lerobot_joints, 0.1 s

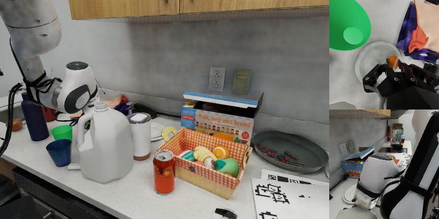R joints 27 34 14 -122 10 179 88, 505 437 37, 25 34 -91, 80 46 39, 35. Camera 178 -348 448, 64 67 -38, 72 -70 -1
{"j1.pos": 27.3, "j2.pos": 34.0, "j3.pos": 13.7, "j4.pos": -121.7, "j5.pos": 9.5, "j6.pos": 179.4, "j7.pos": 87.6, "grip.pos": 40}

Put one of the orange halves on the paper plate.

{"j1.pos": 26.9, "j2.pos": 34.7, "j3.pos": 14.2, "j4.pos": -121.1, "j5.pos": 10.2, "j6.pos": 179.9, "j7.pos": 86.6, "grip.pos": 0}
